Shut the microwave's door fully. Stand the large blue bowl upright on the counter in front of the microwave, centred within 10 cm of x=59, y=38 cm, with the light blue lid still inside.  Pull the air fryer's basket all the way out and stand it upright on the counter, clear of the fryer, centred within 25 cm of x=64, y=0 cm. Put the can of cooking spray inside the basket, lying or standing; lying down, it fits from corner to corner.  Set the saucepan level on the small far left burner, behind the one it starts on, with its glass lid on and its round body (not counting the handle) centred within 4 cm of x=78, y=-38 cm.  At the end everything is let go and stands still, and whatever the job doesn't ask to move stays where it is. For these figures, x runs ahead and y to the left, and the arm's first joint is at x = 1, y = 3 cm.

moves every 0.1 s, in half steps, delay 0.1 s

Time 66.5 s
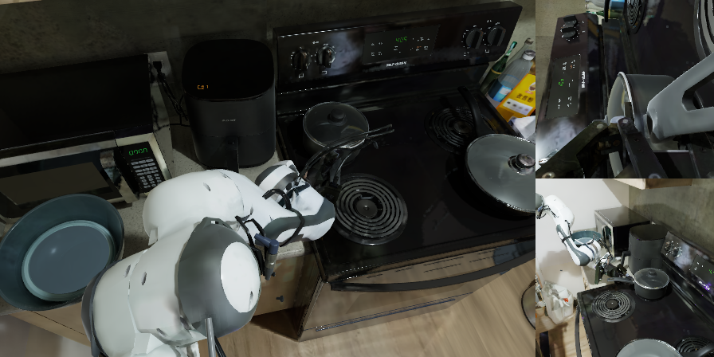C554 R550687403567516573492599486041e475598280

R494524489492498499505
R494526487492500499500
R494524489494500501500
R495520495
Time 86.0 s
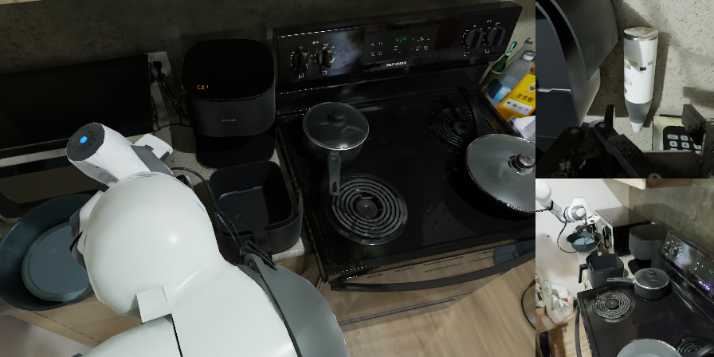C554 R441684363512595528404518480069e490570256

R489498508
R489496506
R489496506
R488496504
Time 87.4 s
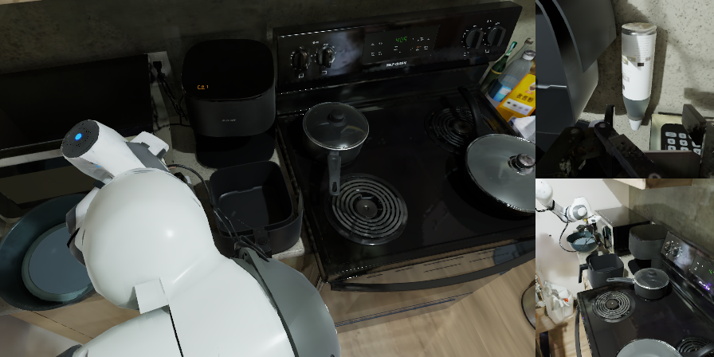C554 R440685365514595527404520480069e489571258

R508588527
R505592532501496504500
R502594534501496506500
R500590535501498506500
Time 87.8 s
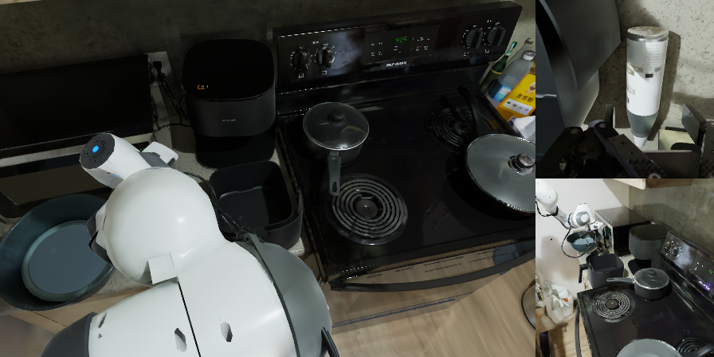C554 R443697367515595527405521479069e489575264

R497580533
R494560527
R492550524503498506500
R491540522505498505500
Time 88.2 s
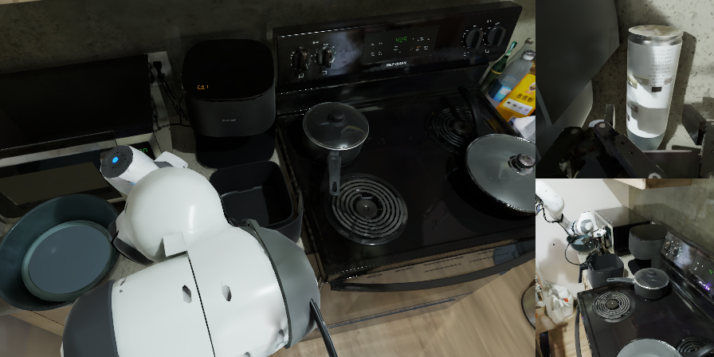C554 R444709370515596526405521478069e488581271

R493534519505498503500
R495530517
R492524513
R492520513
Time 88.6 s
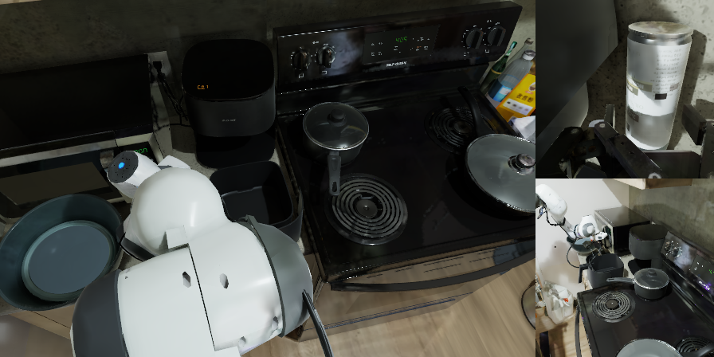C554 R445714372515595526405521478069e487585274

R492518513503500506500
R494518513503500506500
R494518511503500506500
R494518511
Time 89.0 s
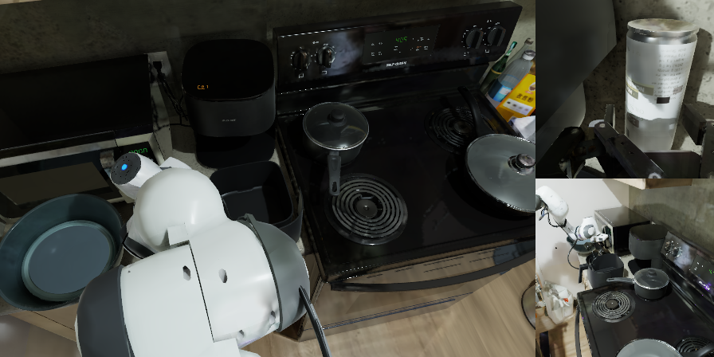C554 R445717373515595526405521478069e486587276

R493512509
R491506508
R491502506
R491500506
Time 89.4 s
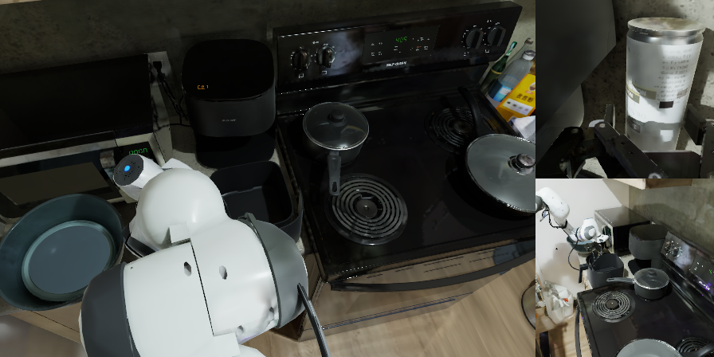C554 R445719374515595526405521478069e486588277

R493500505
R494502503
R498502500500500502460
R500502498500500502460
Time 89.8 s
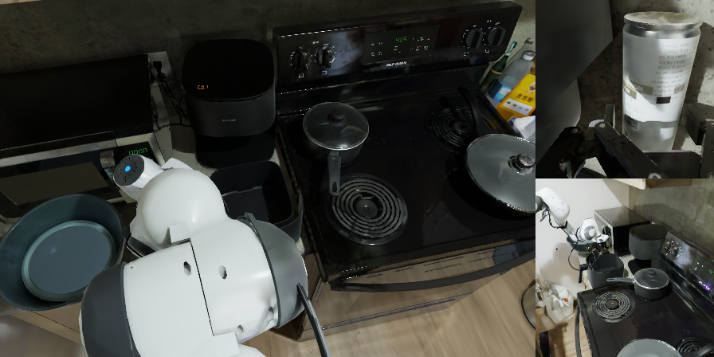C554 R444719375513595527404519478068e486588277

R500500498500500500460
R500500498500500500460
R502500498500500500460
R502500498500500500460
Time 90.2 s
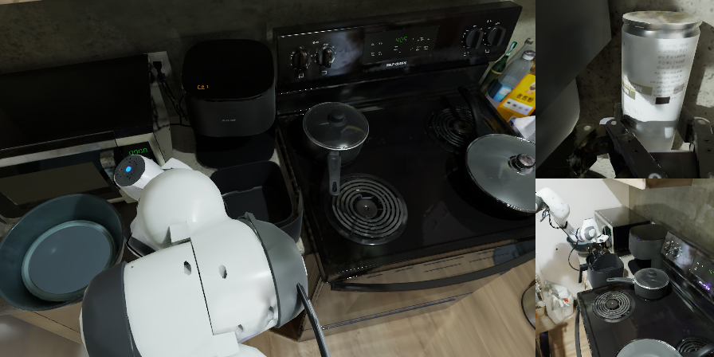C554 R444719375513595528404519478053e486588277

R502500498500500500460
hold
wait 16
R503476491
R504452485
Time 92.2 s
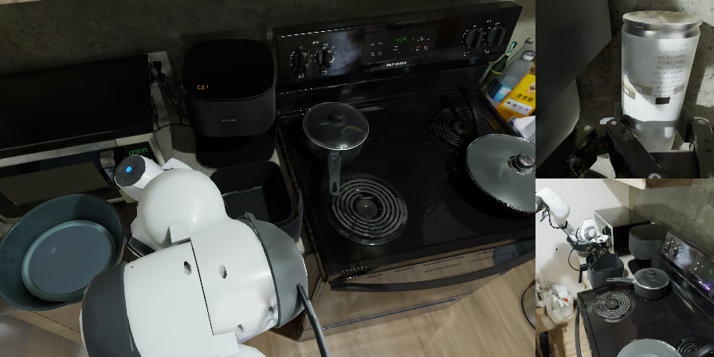C554 R444719375512595528404519478053e486588277

R505406479
R506364475
R509334470
R512320464
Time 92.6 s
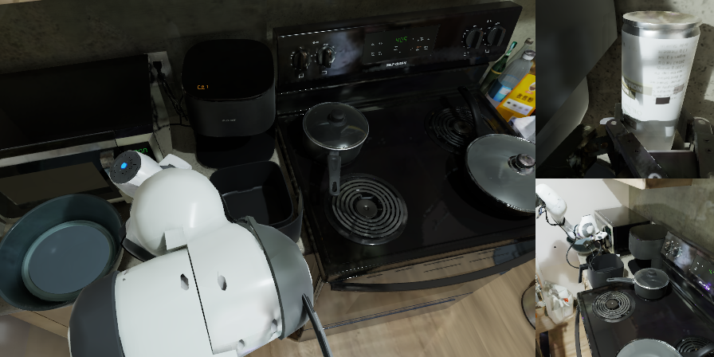C554 R444710373513595529404519479053e487583272

R513364467
R525374466494490499490
R537378468490484502490
R559398476487472504490
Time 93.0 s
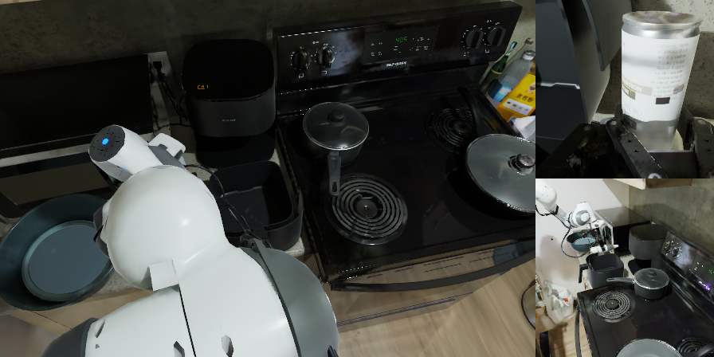C554 R446689370513595530404520478053e490572260

R577414485487462504490
R567442489488464504490
R568466493487460504490
R566480497485454507490
